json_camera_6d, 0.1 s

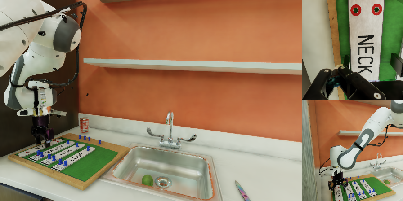R -576 236 787, -4 99 15, 93 10 -36, 67. Camera 532, 5 -99 -16
{"arm": {"position": [-0.576, 0.236, 0.787], "rotation": [0.372, -0.126, 0.920, 0.927, 0.096, -0.361], "gripper": 0.067}}

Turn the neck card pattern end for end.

{"arm": {"position": [-0.579, 0.241, 0.791], "rotation": [0.377, -0.132, 0.917, 0.925, 0.101, -0.366], "gripper": 0.067}}
